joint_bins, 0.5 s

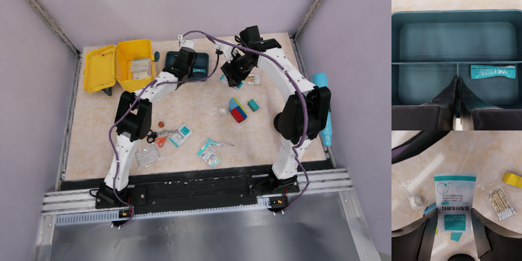R joints 11 114 99 -52 -17 -34, 438 -190 120, 32 37 -87, 75 -66 -1, 55. L joints -32 145 118 -12 -19 -14, 574 8 31, 79 -11 -60, -14 -99 -1, 2. Camera -36 -3 840, 34 -1 -94, -8 -100 -2

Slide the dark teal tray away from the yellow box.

128 128 128 128 128 128 38 128 126 125 129 128 130 0
